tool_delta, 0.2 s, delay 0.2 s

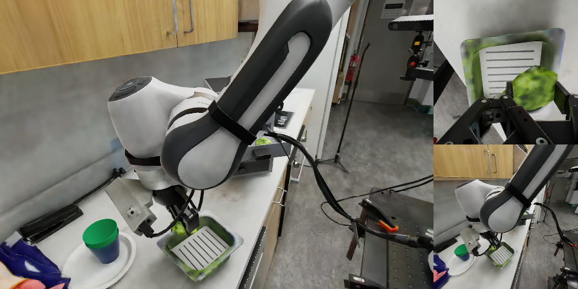R -89 413 382, 12 98 16, -66 -4 75, 51. Camera 545, -1 47 88, 100 3 0

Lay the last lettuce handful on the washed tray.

R491492490504502498499
